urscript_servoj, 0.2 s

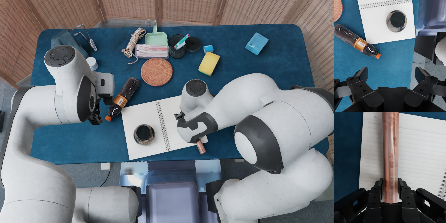R joints 6 11 17 -156 -12 167 152, 352 -77 38, 0 1 -100, -31 95 1, 25. L joints 0 -41 1 -155 0 111 45, 318 253 309, -4 -2 -100, -100 -2 4, 85. Camera 19 35 1126, 32 -2 -95, -6 -100 0
servoj([0.1123, 0.1944, 0.2909, -2.7286, -0.2124, 2.9087, 2.6469]) # right
rq_move(181) # right
servoj([-0.0023, -0.7159, 0.0184, -2.6975, -0.0072, 1.9438, 0.7770]) # left
rq_move(0) # left

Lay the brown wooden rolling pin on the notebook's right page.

servoj([0.1363, 0.2177, 0.2596, -2.7223, -0.2519, 2.9276, 2.6805]) # right
rq_move(255) # right
